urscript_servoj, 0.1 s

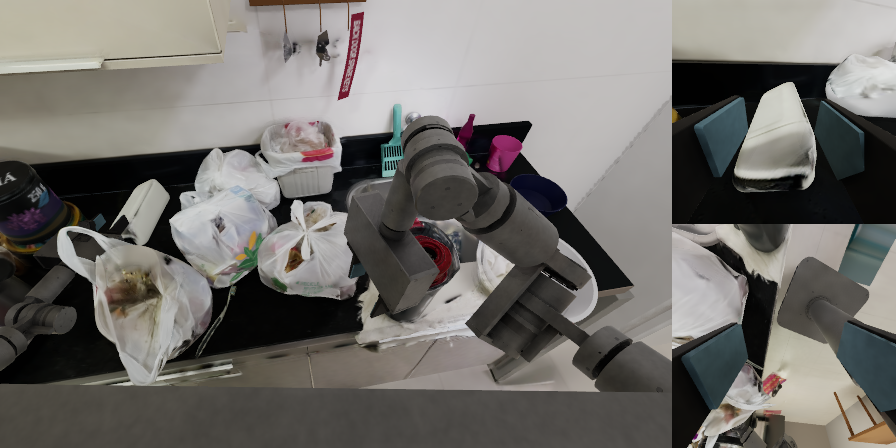R joints 159 -113 36 82 62 -121 -26, 325 -59 481, -6 12 -99, -91 -42 0, 69. L joints -93 -63 109 -63 -30 -20 0, 599 574 316, 99 -7 -16, -7 -100 0, 55. Torso joints 146. Base. Camera 70 -1 954, 64 -1 -77, 1 -100 1
servoj([2.7693, -1.9663, 0.6313, 1.4377, 1.0831, -2.1088, -0.4473]) # right
rq_move(39) # right
servoj([-1.6305, -1.1032, 1.9070, -1.1042, -0.5318, -0.3457, -0.0014]) # left
rq_move(85) # left
set_torso([0.146])
set_base([0.000, 0.000, 0.0000])

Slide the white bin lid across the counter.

rq_move(43) # right
servoj([-1.7568, -1.0771, 2.0697, -0.9257, -0.5343, -0.4495, -0.1044]) # left
rq_move(89) # left
set_base([0.000, 0.000, -0.0001])
